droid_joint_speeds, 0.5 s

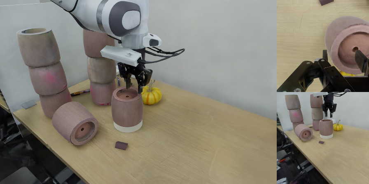R joints 2 2 -3 -122 2 124 -4, 548 -3 206, 0 2 -100, -1 100 2, 52. Camera 76 -368 556, 69 50 -52, 59 -81 0

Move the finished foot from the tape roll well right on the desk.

[0.00, 0.00, 0.00, -0.01, 0.01, 0.02, 0.00, 0.41]
